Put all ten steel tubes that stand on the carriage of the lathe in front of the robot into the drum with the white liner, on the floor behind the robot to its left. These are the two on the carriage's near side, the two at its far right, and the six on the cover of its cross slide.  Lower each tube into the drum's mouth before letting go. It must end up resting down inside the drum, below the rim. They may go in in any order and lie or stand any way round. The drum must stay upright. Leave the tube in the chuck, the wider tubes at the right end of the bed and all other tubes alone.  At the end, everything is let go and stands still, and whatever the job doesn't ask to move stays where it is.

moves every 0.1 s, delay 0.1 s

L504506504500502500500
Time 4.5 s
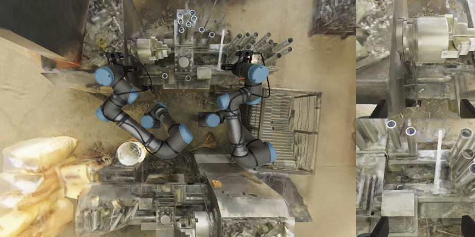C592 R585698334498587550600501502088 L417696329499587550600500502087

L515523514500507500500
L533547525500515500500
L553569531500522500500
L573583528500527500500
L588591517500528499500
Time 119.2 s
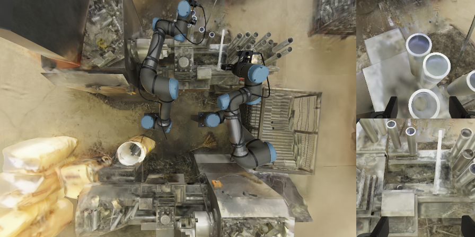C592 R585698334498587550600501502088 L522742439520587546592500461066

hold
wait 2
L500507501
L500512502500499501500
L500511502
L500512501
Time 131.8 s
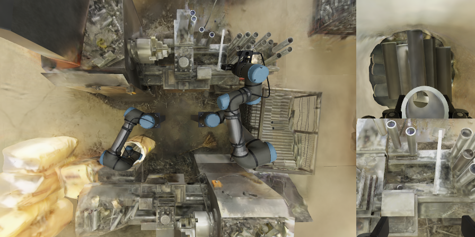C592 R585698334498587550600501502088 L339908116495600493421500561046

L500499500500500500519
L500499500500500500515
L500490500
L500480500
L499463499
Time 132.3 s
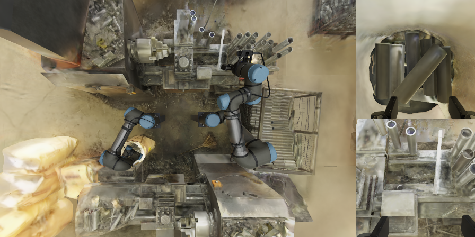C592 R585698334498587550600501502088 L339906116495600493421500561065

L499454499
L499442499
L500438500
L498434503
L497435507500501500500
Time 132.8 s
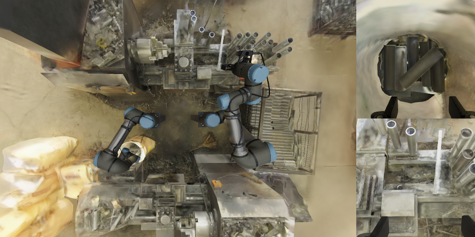C592 R585698334498587550600501502088 L339883116495600493421500561065

L491439518500504500500
L487444527500506500500
L482450537500508500500
L481452540500509501500
L480454542499509501500
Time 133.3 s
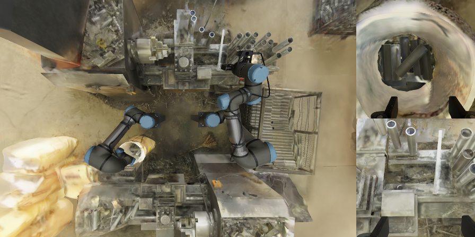C592 R585698334498587550600501502088 L334857127494600494426500567065

L480454542500509500500
L482459537500508500500
L484464532500507500500
L491480518500504500500
L496491508
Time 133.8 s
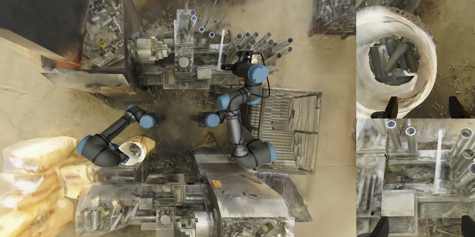C592 R585698334498587550600501502088 L325838144493600494435500576065

hold
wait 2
L495495502499501501500
L482483512499504501500
L463464528499509502500
L446443547499514502500
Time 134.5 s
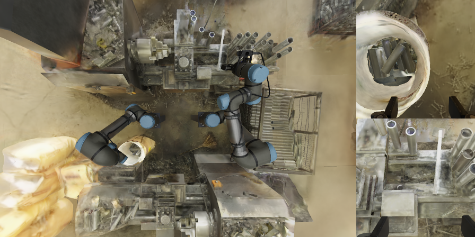C592 R585698334498587550600501502088 L321834147493600494438500579065

L435424567498519503500
L432407590498522503500
L436393614498525504500
L461427579499516503500
L473422591499518504500
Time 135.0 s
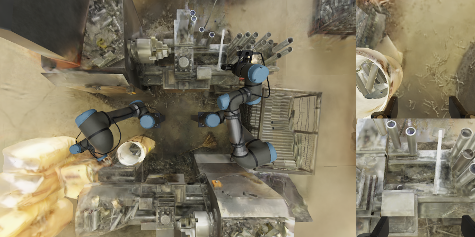C592 R585698334498587550600501502088 L291792188485599495469500595065

L486406616500521504500
L488415604499519504500
L507416605500519504500
L528407620500522504500
L526416606500520504500
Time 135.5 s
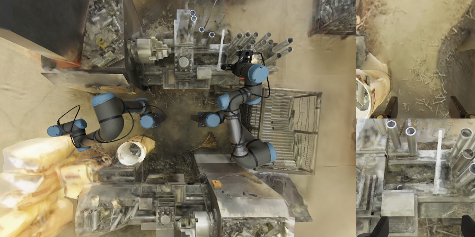C592 R585698334498587550600501502088 L288759229480598499494500600065

L544421597500519503500
L566418600501521503500
L558426587501518503500
L566438569501516503500
L579438564501517503500
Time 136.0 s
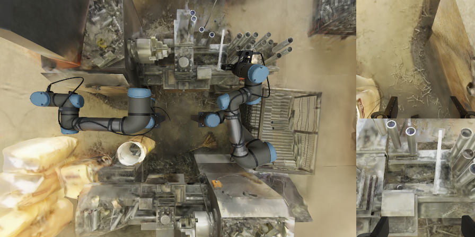C592 R585698334498587550600501502088 L311721275476597507526500597065

L570445556501515503500
L564457538501512502500
L564463531501511502500
L575457533501513503500
L545475517501508501500
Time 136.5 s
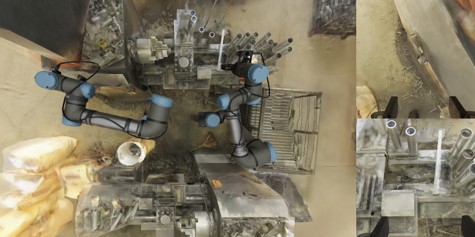C592 R585698334498587550600501502088 L343699297474596514547500589065

L519489507500504500500
L504497502
hold
hold
hold
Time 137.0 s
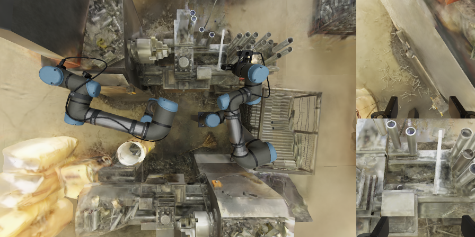C592 R585698334498587550600501502088 L351695300474595515551500586065

L499499504
L497498513500503501500
L495495529500506501500
L494493546501509501500
L496492564501511502500
L500494581501514502500
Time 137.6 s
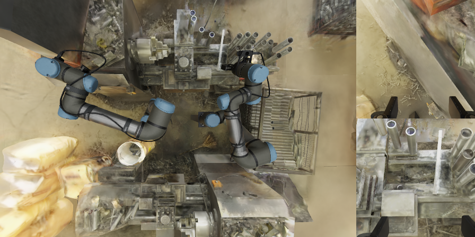C592 R585698334498587550600501502088 L349693312474595518558500581065

L508496598501517503500
L519500613502519502500
L535505626502520503500
L554511636502521503500
L577518641503522503500
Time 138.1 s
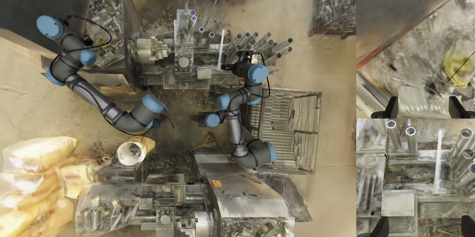C592 R585698334498587550600501502088 L359692368477593528581502559065

L556514591502514501500
L571518589502514501500
L596525598503516501500
L587523585502515501500
L598528576502515500500
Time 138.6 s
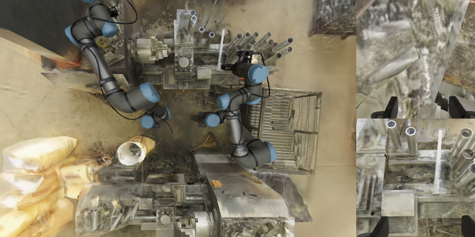C592 R585698334498587550600501502088 L392701412483591537593502538065

L623534576503516501500
L611530566503514500500
L615533551503513500500
L634538545503515500500
L620535538502514500500
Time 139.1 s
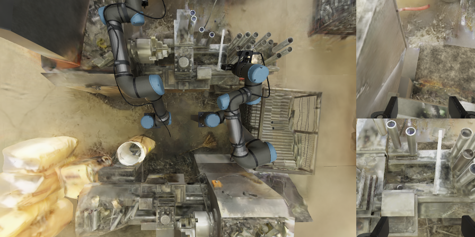C592 R585698334498587550600501502088 L449716445493589545599501513065

L613535523502512500500
L625538515502513499500
L611534512502511500500
L597532503501509500500
L596531497502509499500
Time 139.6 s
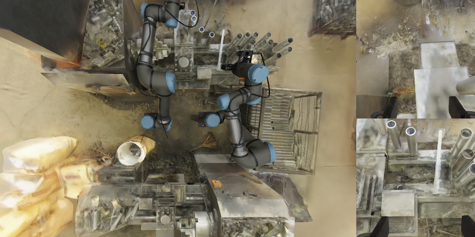C592 R585698334498587550600501502088 L494730453501588548600501496065

L618538492502511499500
L585529489501508499500
L551518492501505500500
L522509496
L505503499
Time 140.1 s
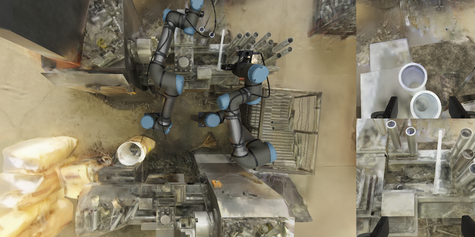C592 R585698334498587550600501502088 L532742451508586550599500484065

L500503499
L500503500
hold
hold
hold
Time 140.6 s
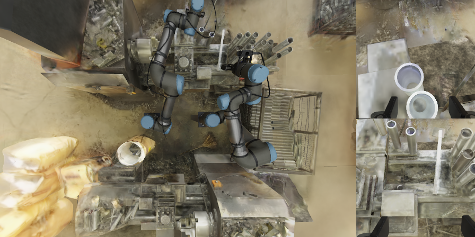C592 R585698334498587550600501502088 L532742451508587549599500484065

hold
L500507500
L500512501
L500512501
L500512501
L499514500
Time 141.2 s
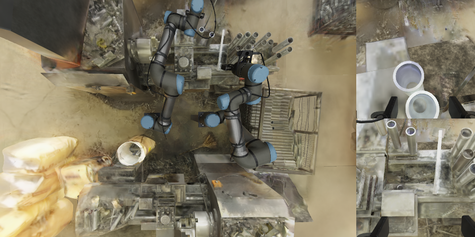C592 R585698334498587550600501502088 L532745451508587549599500484065

L499517500
L499517500
L500517501
L500518500
L500518500
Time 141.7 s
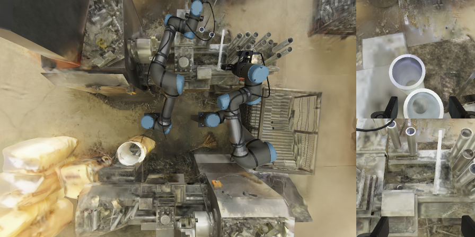C592 R585698334498587550600501502088 L532752451508587549599500484065

L499511500499499500460
L500505500499499500460
L500500500500500500460
L500499500500500500460
L500499500500500500460
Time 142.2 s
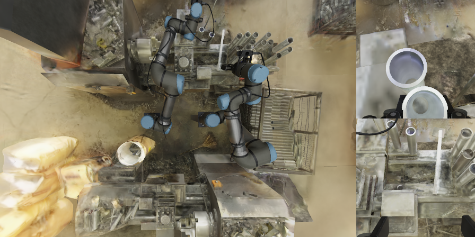C592 R585698334498587550600501502088 L532756451508587549599500484044

L500499500500500500460
L500499501501500499460
hold
L500489499
L499480499
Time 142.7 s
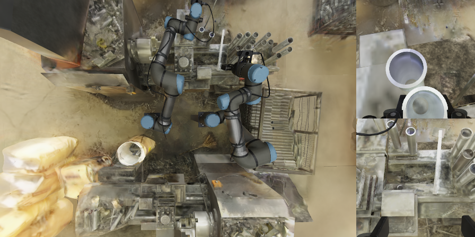C592 R585698334498587550600501502088 L532756451508587549599499484044

L494463497
L489452495501499500490
L478445489501498500490
L471445485501497500490
L463447480500496500490
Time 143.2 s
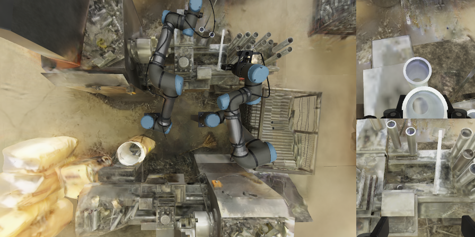C592 R585698334498587550600501502088 L527739448507587549599500486044

L461450478500496500490
L459451478501496500490
L460452477501497500490
L460452478501497500490
L460452477500496500490
